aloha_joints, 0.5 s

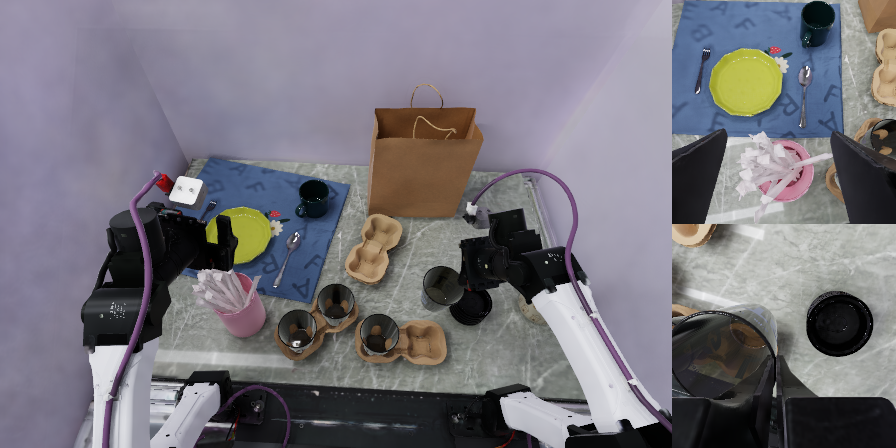R joints 15 69 71 -61 -7 4, 244 -214 209, 48 25 -84, 27 -95 -13, 4. L joints 4 51 80 -56 12 6, 238 288 351, 89 -16 -44, -17 -99 1, 87. Camera -120 39 935, 56 3 -83, 5 -100 0
[0.065, 0.892, 1.389, -0.974, 0.214, 0.104, 0.99, 0.263, 1.199, 1.239, -1.063, -0.120, 0.065, 0.04]

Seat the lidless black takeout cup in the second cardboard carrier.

[0.065, 0.892, 1.389, -0.974, 0.214, 0.104, 1.00, 0.438, 1.021, 1.062, -1.083, -0.046, 0.226, 0.01]
